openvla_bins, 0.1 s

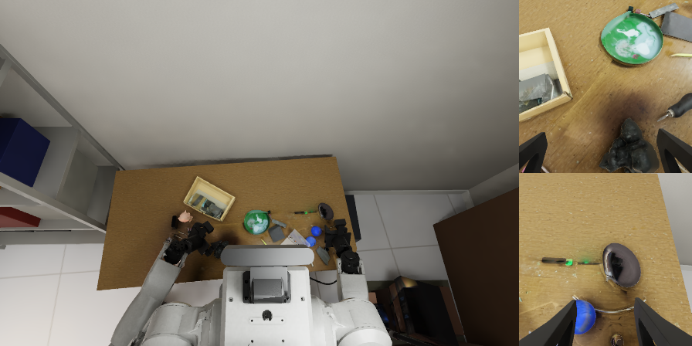R 316 236 1190, -9 -47 88, 99 -9 6, 46. L -204 268 1178, 53 -12 84, 66 68 -32, 89. Camera 1315, 1 -43 -90

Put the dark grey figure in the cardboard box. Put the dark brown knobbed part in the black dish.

130 133 130 124 128 126 132 130 135 129 125 129 142 252
